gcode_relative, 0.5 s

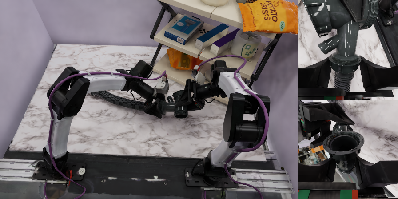R 248 -181 141, 11 78 -62, 15 -63 -77, 48. L 265 -107 86, -30 -83 -47, -95 28 11, 67. Camera -261 -67 871, 59 2 -81, 4 -100 0

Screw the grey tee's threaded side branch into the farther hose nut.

T1 G91 G1 X-1.0 Y-0.3 Z0.1 A2.1 B7.9 C-4.4 S7.6
T2 G91 G1 X-1.8 Y0.9 Z-0.1 A-0.2 B0.1 C-0.3 S25.9
